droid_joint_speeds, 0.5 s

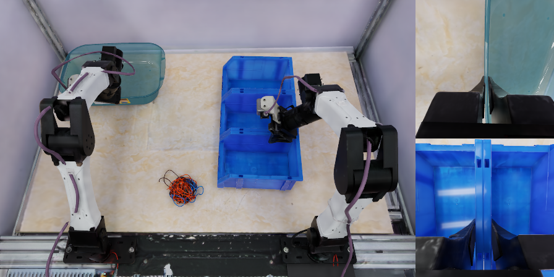R joints 3 99 69 -52 -44 -82, 323 -194 91, 4 70 -71, 100 -5 1, 26. L joints -2 125 100 -48 -29 -93, 490 336 58, 26 48 -84, 95 0 30, 5. Camera -163 -28 950, 49 3 -87, 0 -100 -3

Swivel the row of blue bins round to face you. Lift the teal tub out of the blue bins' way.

[0.07, -0.01, 0.00, -0.14, 0.01, -0.21, 1.00, 0.00, 0.00, 0.10, -0.12, 0.00, -0.02, 1.00]
